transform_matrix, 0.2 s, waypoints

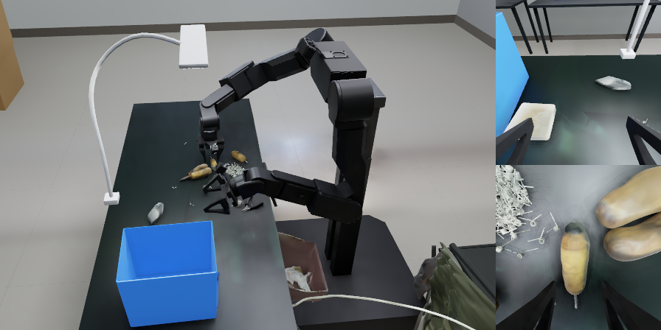R 414 -186 18, 0 7 -100, 99 14 1, 49. L 439 227 138, 93 0 -38, 0 -100 0, 99. Camera 432 1384 1056, -9 -82 -56, -99 11 0
right matrix: -0.142 0.990 0.000 0.414 0.987 0.142 0.072 -0.186 0.071 0.010 -0.997 0.018; gripper: 0.049
left matrix: 0.377 0.004 0.926 0.439 0.003 -1.000 0.003 0.227 0.926 0.002 -0.377 0.138; gripper: 0.099

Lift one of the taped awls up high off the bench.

right matrix: -0.150 0.989 -0.015 0.408 0.985 0.150 0.086 -0.178 0.088 -0.002 -0.996 0.009
left matrix: 0.376 0.004 0.927 0.439 0.003 -1.000 0.003 0.229 0.927 0.002 -0.376 0.137
